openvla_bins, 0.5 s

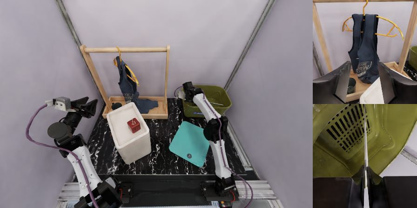R 321 -34 963, 36 7 93, 21 -98 -1, 4. L -324 -21 592, 27 -89 38, 96 20 -21, 49. Camera 869, -1 -69 -73

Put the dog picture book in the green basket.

131 136 143 119 124 130 0 128 128 128 128 128 128 147
